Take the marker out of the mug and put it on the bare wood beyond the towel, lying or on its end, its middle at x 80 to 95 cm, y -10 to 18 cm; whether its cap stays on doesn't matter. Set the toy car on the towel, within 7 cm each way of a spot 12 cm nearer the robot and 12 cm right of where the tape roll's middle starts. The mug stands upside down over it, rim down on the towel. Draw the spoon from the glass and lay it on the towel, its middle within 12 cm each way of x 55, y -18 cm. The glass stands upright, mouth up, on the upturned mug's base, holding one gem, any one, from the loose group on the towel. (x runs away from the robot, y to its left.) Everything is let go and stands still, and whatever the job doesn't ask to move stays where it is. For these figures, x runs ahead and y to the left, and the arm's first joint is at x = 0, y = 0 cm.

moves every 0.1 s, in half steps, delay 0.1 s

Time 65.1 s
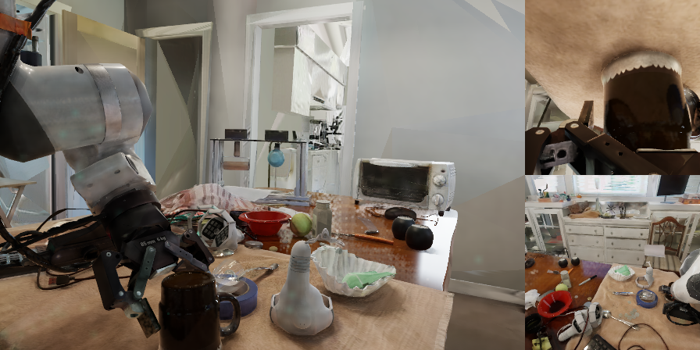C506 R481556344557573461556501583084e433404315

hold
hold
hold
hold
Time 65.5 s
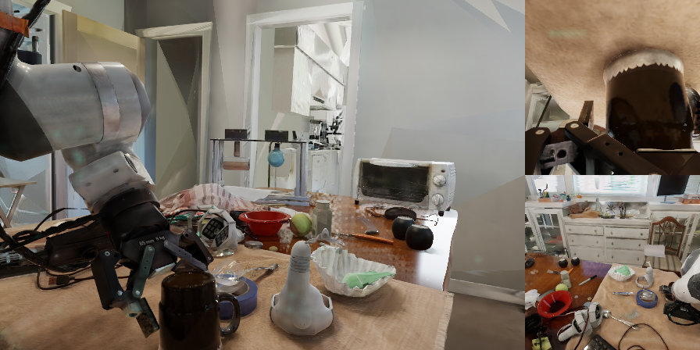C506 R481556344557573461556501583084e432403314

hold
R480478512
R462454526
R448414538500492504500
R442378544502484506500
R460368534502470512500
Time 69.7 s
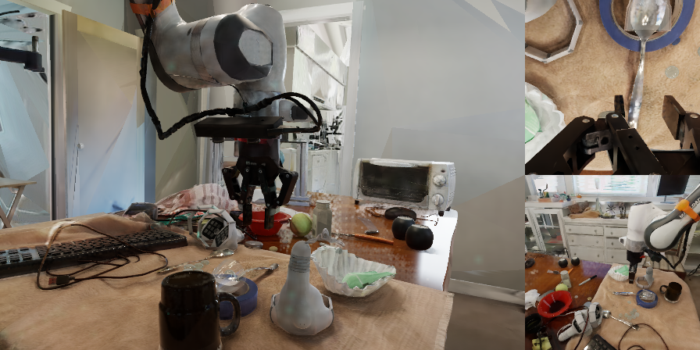C506 R500539395503600501412502547036e437407318

R486534510494500506500
R486532510496500506500
R486534510494500506500
R488530508496500506500
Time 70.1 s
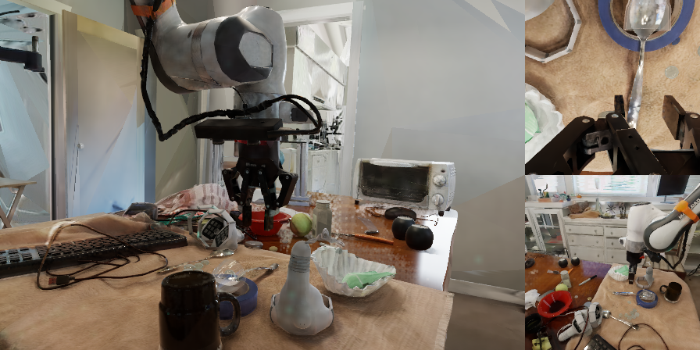C506 R499541396502600501411501546036e438408319

R494522506496502504500
R498510502
hold
R498494496
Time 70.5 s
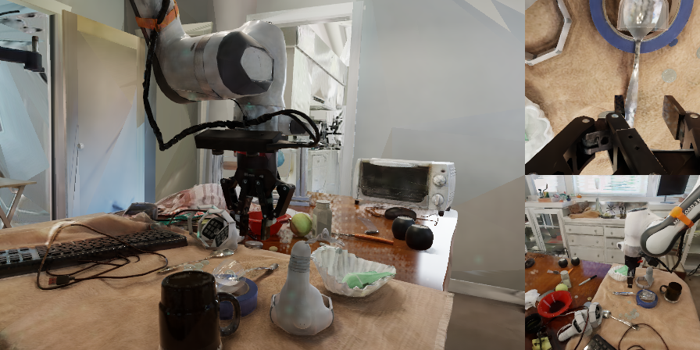C506 R498544397500600500411500546036e440409321

R498492494
R496492492
R496494492
R498494494
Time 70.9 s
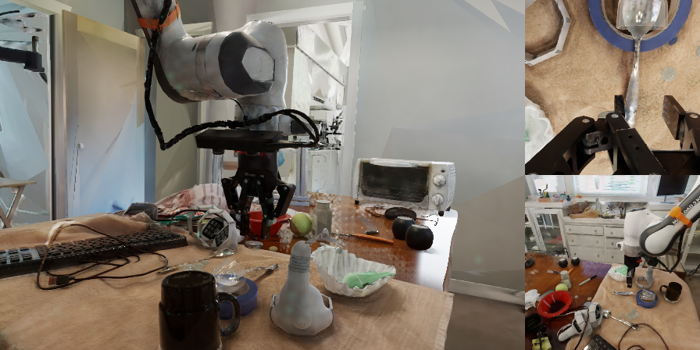C506 R498544397500600500412500547036e440409321

R498494494
R498494494
R498494496
R498496496
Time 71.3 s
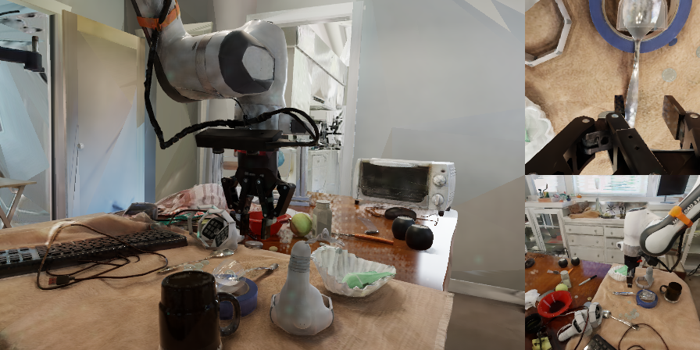C506 R498543397500600499412500547036e440409321

R498498496
R496502496
R496502496
R496502496
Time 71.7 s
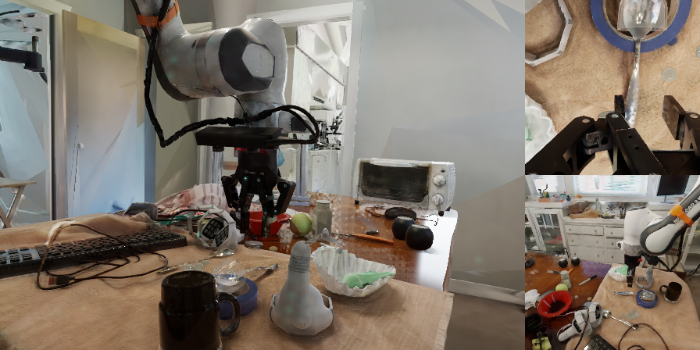C506 R498543397500600499412500547036e440409320

hold
hold
hold
hold
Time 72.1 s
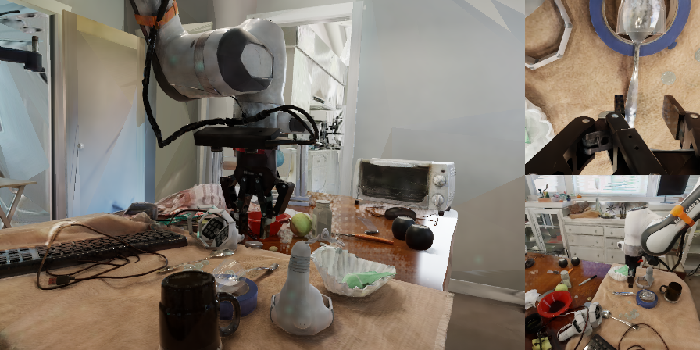C506 R498543396500600499412500547036e440409321

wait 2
R504528508
R506552510500504500500
R508554512
R510566516
R512566516
R514564516502502500500
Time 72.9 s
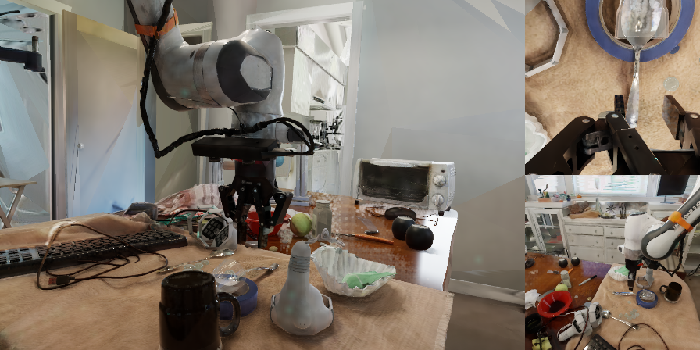C506 R497549396499600498412500548036e442411322

R514558516
R516550516
R518538516
R520534516
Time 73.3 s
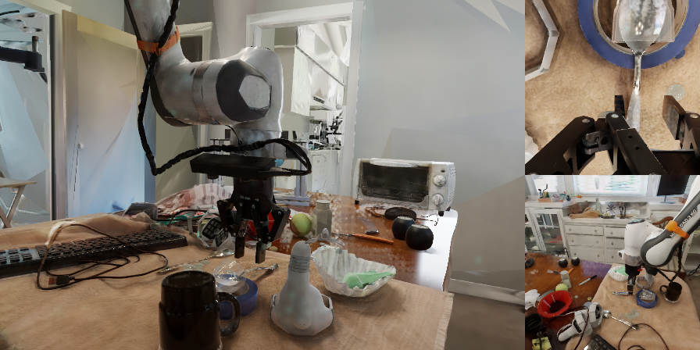C506 R496555396499600498413500549036e444413324

R520532516
R520534516
R520536516
R520536516
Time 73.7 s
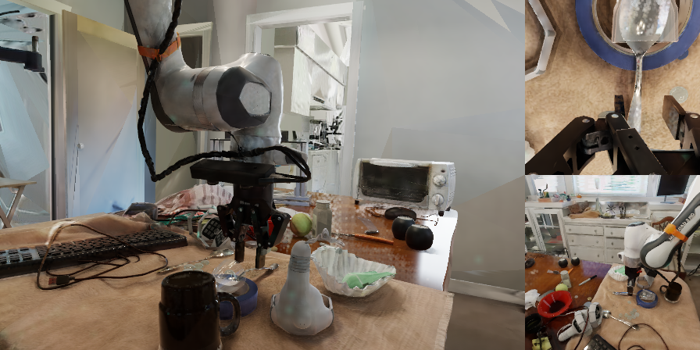C506 R496557396499600498413500549036e445414325

R520530514
R520524514
R520520514
R520518514
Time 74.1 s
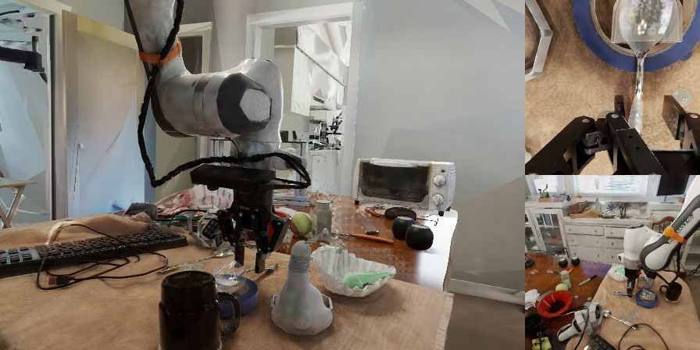C506 R496559396499600498413500549036e446416326

R520518514502502498464
R516518512502502498464
R510514508500500498466
R504508506500500498477
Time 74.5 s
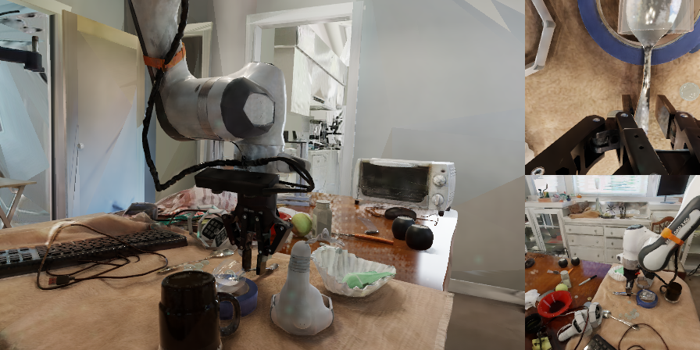C506 R499561398500600499413500549014e447417327

R500502504500500500486
R498500502500500500487
R498500502500500500488
R498500500500500500488
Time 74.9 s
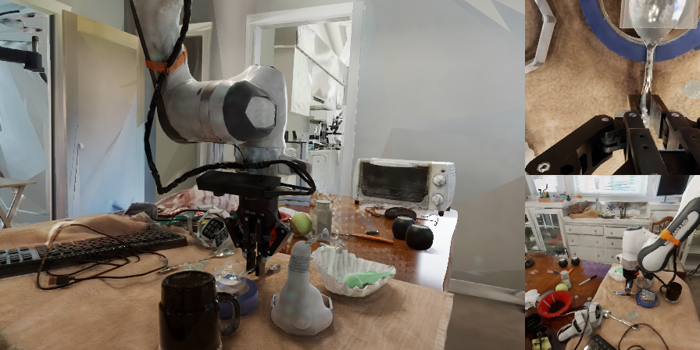C506 R499561398500600499413500549012e448417328

hold
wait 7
R504498512
R510494522
R518492536
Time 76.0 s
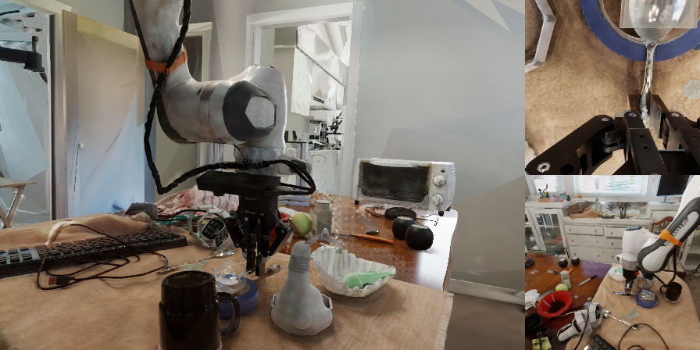C506 R499561399500600499413501549012e448418328

R524490544
R530488554
R534486558
R538484564
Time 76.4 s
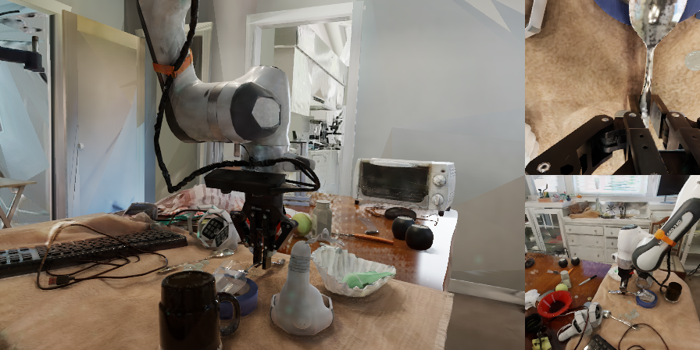C506 R503560406502600501413501549012e449421331

R540480568496500504490
R536450560496500504490
R532420552494500504490
R522402532494500504490
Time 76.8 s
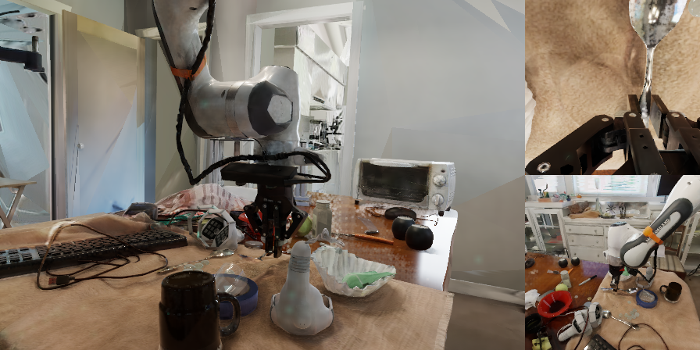C506 R509555416502600501413501549012e451424334

R512394516496500504490
R502420500496500504490
R494446488496502504490
R490466482496502506490
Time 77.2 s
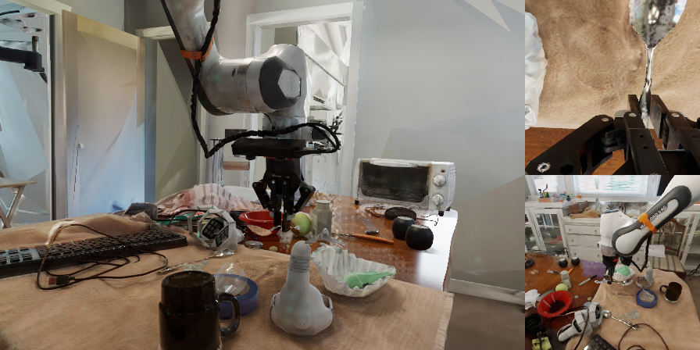C506 R512545420502600501413501549012e450423333

R488478480494502506490
R488480480496500506490
R490480482496500506490
R492480486
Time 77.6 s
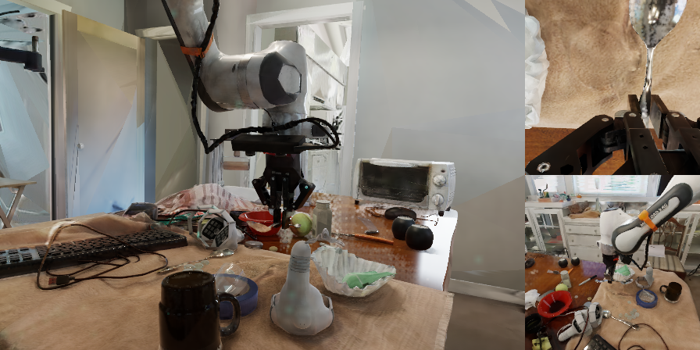C506 R511545419501600500413501549012e450422333

R496482488
R496488492
R496496496
R496502498
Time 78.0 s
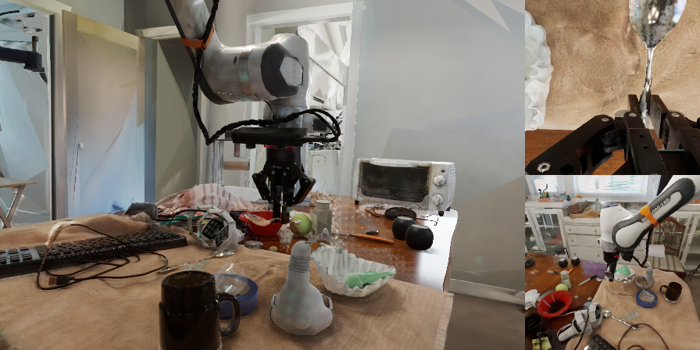C506 R511541418500600499413500550012e450421332

R496506498
R498506498
R500504498
hold
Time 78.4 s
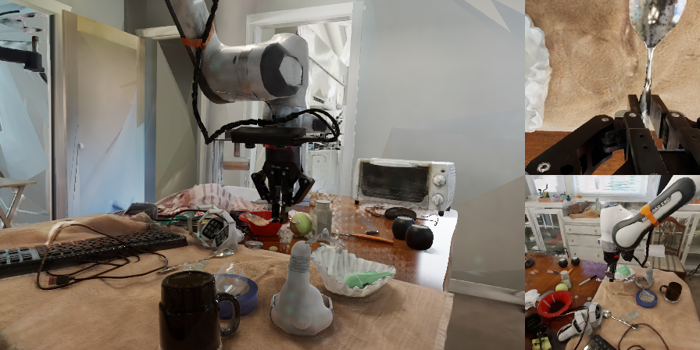C506 R510542418499600499413500550012e450421331

hold
hold
hold
hold
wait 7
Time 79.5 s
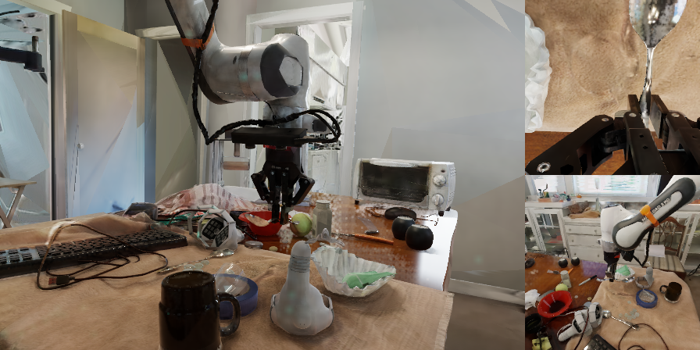C506 R510542418499600499413500549012e450421331

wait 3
R504472488
R508444474
R516412444
R520390414500500498490
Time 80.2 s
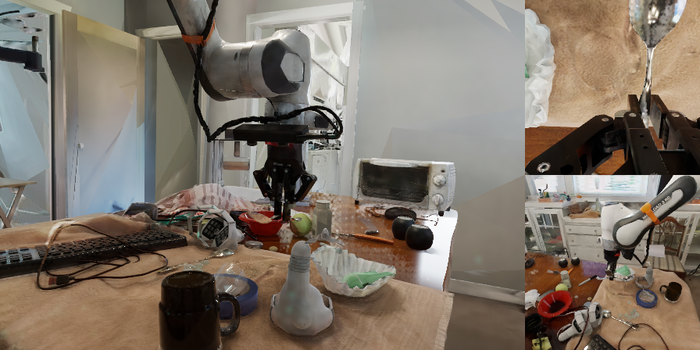C506 R513538417501600501413500549012e448418328

R518406394
R513430386500500500490
R507456386
R498478416
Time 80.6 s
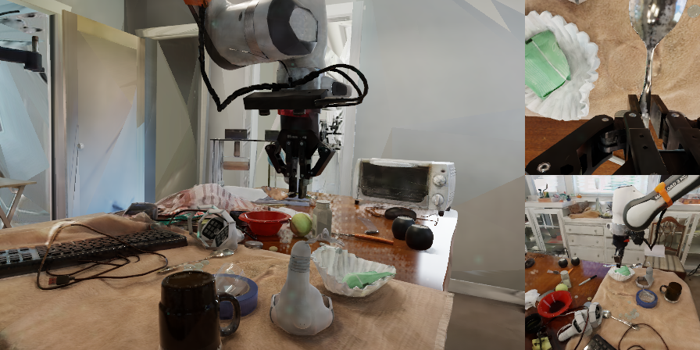C506 R518525403502600502413500550012e444411320

R502490422500500500490
R508496424502500498490
R516498416504500496490
R514496432
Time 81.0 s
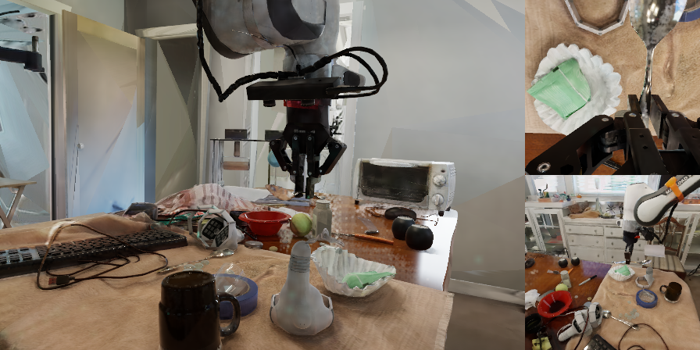C506 R520525391502600503414500550012e442407314

R516494428504500496490
R516492426506500496490
R520492418506498496490
R514490434
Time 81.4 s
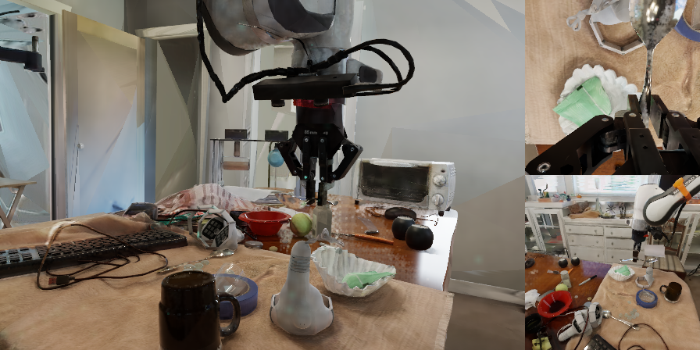C506 R523525379503600505414500551012e439405309

R516490432504498496490
R516490430504500496490
R520492422506500496490
R516492438
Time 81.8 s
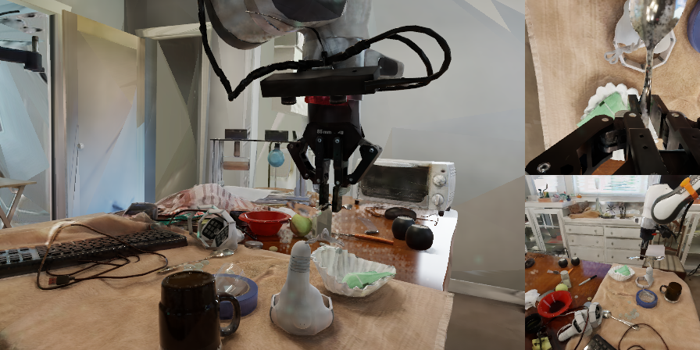C506 R526525368504600507414500551012e437403305

R518492434
R520492432504498496490
R524492424506498496490
R520492440504498496490
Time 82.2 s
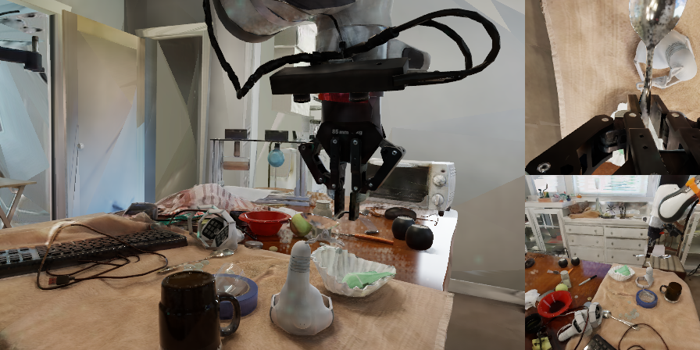C506 R530525357505599509414500552012e436402302

R520506438504498496490
R520518440504498496490
R522530436506498496490
R520552448
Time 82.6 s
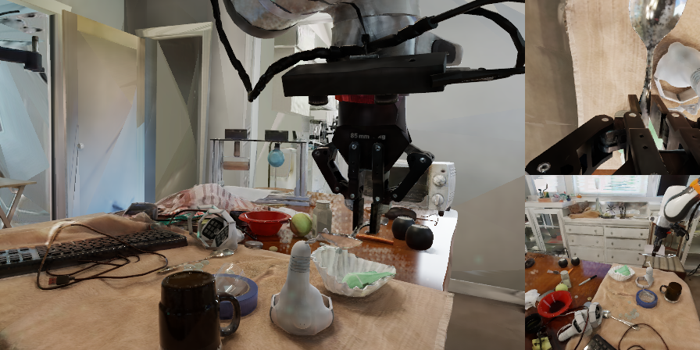C506 R533528346507599511415500552012e436401300

R518570462
R516584482
R514596498
R516604508
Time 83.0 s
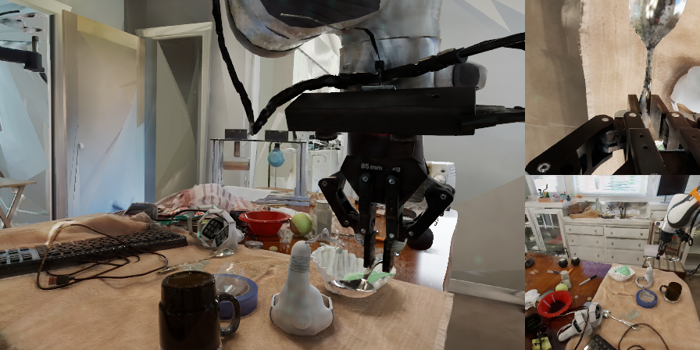C506 R533537339508599512415500552012e440403300

R516602512
R516596514
R516586516
R516572518
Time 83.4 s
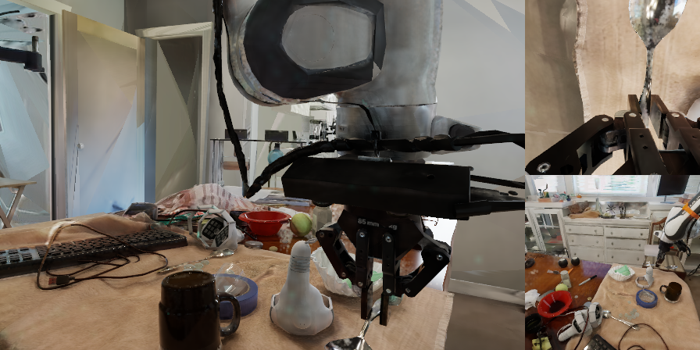C506 R533551338508599512415501552012e448407302

R518560520
R520548520
R522536522
R522530522
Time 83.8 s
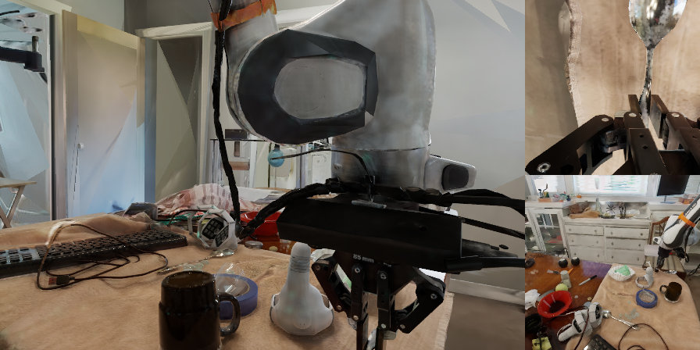C506 R532558338508599511415501552012e453411304

R522528522
R522528522
R520528520
R520530520
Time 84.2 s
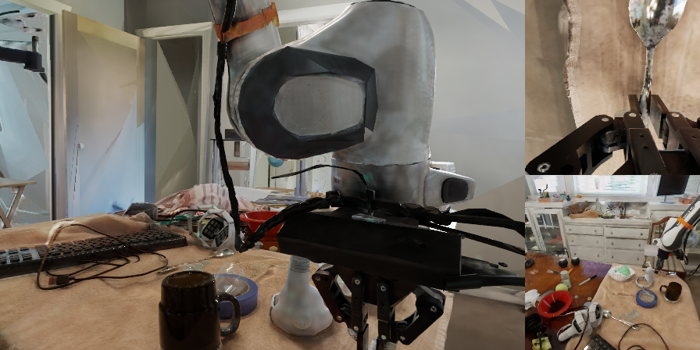C506 R533561338508599511415501552012e455412304

R520528522
R520522522
R520516522
R520512522
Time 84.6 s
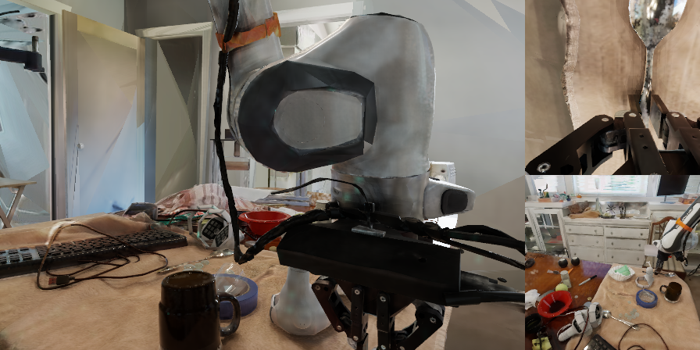C506 R533563338508599511415501552012e457414305

R520510522
R516510518502498500522
R510510512502498500522
R504506506500500500521
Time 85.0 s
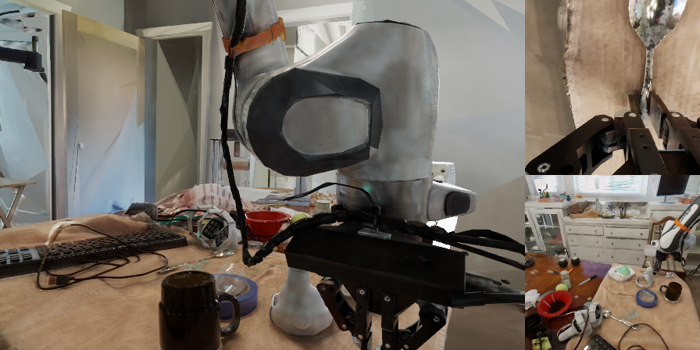C506 R535564340508599513414501551021e458415305

R500502500500500500512
hold
R498498498
R498498498
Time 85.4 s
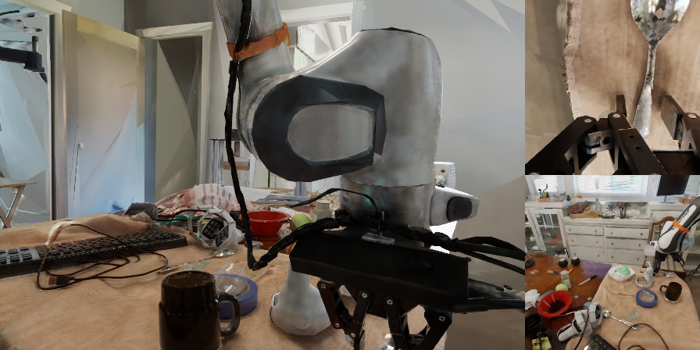C506 R535565340508599513414501551034e459416305

R498498498
R498498498
R498498498
R498498498
R498498498
R496498498
R496498498
R496498498
R496498498
R496498498
R496498498
R498498498
R498496498
R498496498
R498496500
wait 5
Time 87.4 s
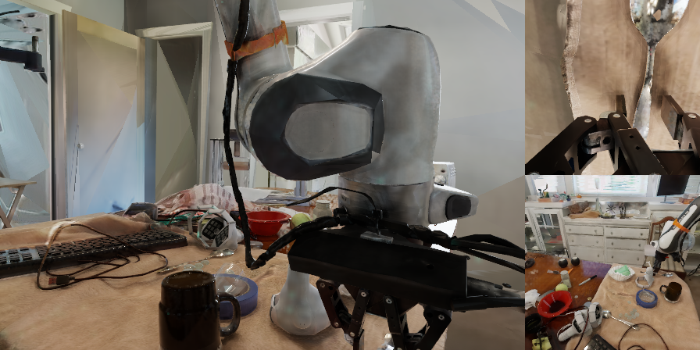C506 R535564340508599513414501551034e458415305

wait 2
R498470500
R498440500
R498396500
R494364498
R486342498
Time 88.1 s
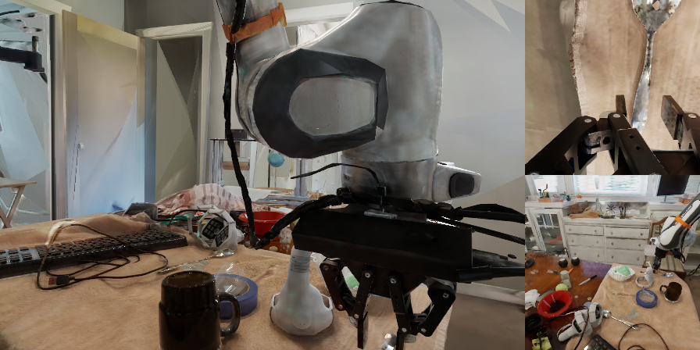C506 R537554341510599513414501551034e452410303

R480336498
R454356520490500508500
R432380544486500512500
R418424564482500514500
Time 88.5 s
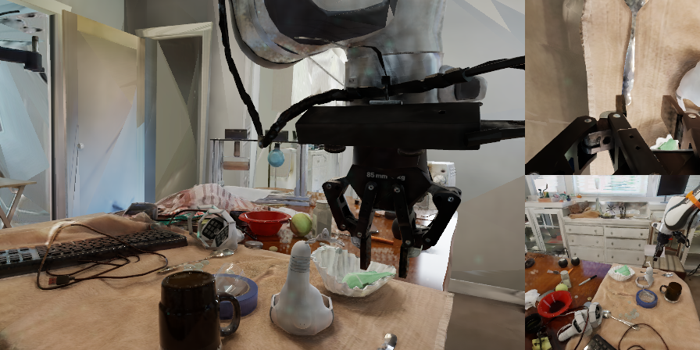C506 R533532343508599511414501551034e439403300

R418460574482500512500
R422486572482500512500
R448500548486502510500
R452502546486502510500
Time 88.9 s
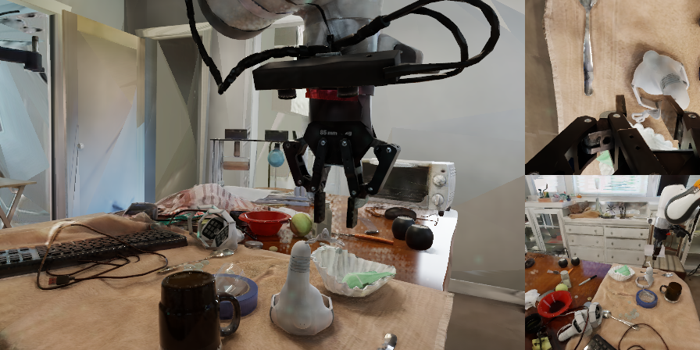C506 R521526355503600503413501550034e432400300

R454500548484502510500
R448496562482500510500
R462494554486500508500
R462496560486500508500
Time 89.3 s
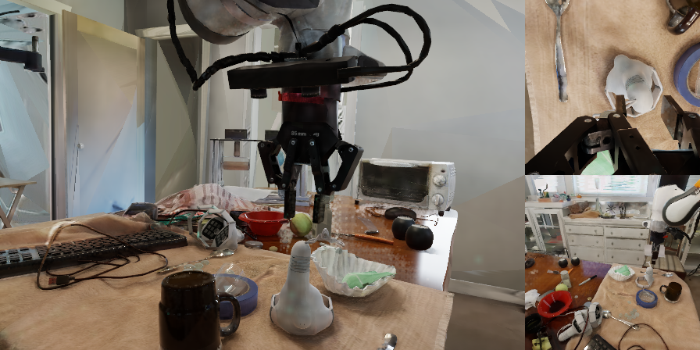C506 R512526361499600497413501550034e431400302

R460498560484500510500
R452500568482500512500
R468504560486500510500
R466506564486500510500
